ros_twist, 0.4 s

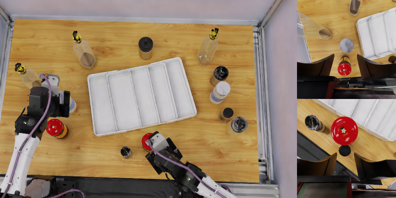R 142 -136 112, 50 41 -77, 64 -77 1, 61. L 320 269 181, 62 -6 -78, -10 -99 0, 83. Camera 17 -92 1465, 25 1 -97, 3 -100 0

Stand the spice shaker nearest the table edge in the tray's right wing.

right_twist: {linear: {x: 0.013, y: 0.003, z: -0.076}, angular: {x: -0.09, y: 0.05, z: -0.05}}
right_gripper: {position: 0.061}
left_twist: {linear: {x: 0.000, y: 0.001, z: 0.000}, angular: {x: 0.00, y: 0.00, z: 0.00}}
left_gripper: {position: 0.082}
